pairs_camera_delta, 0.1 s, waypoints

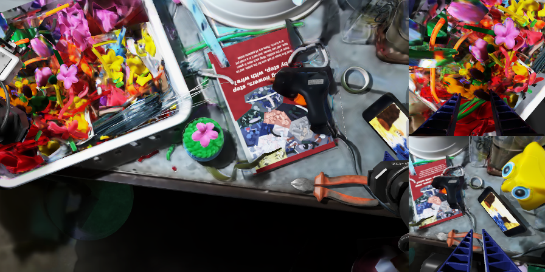R 294 30 904, -4 -42 90, 100 -6 1, 17. L -313 -47 972, 16 -21 96, 86 51 -4, 47. Camera 1062, 0 -17 -98

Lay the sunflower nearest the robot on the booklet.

R: position x=+0 y=+0 z=+0 rotation rx=+0.0 ry=+0.0 rz=+0.0 grip=+1 | L: position x=+3 y=+0 z=-21 rotation rx=+0.1 ry=+0.0 rz=-0.2 grip=-3
